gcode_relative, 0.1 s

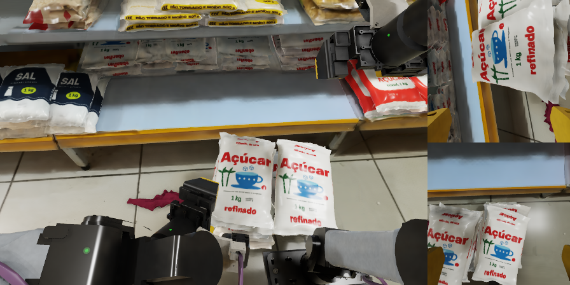R 272 -273 309, 46 1 -89, -1 -100 -2, 92. L 94 -14 155, 60 -52 -60, -63 15 -76, 76. Camera -49 -7 603, 54 -4 -84, -7 -100 1

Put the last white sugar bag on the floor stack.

T1 G91 G1 X0.0 Y0.0 Z0.0 A0.0 B0.0 C0.0 S93.0
T2 G91 G1 X-0.4 Y0.4 Z0.2 A0.1 B-0.1 C-0.1 S76.0
